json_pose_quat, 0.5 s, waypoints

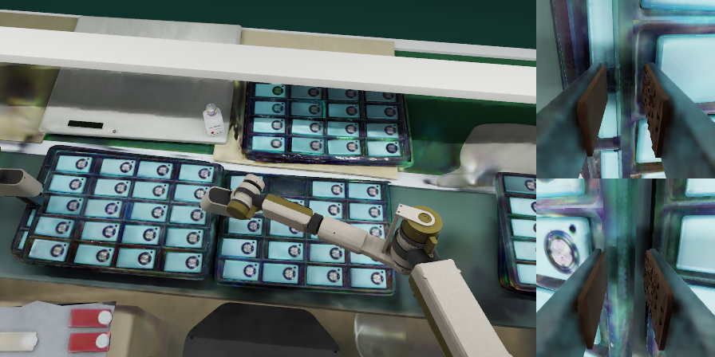R 487 163 96, 4 38 -92, 0 -92 -38, 24. L 485 712 101, 1 -12 -99, 0 -99 12, 23. Camera 70 -13 1261, 43 3 -90, 9 -100 1
{"right": {"position": [0.487, 0.163, 0.096], "rotation": [0.195, -0.981, 0.003, -0.017], "gripper": 0.024}, "left": {"position": [0.485, 0.712, 0.101], "rotation": [0.058, 0.998, 0.001, 0.003], "gripper": 0.023}}

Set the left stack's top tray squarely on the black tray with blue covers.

{"right": {"position": [0.488, 0.168, 0.095], "rotation": [0.196, -0.980, 0.004, -0.017], "gripper": 0.023}, "left": {"position": [0.484, 0.712, 0.100], "rotation": [0.058, 0.998, 0.000, 0.002]}}
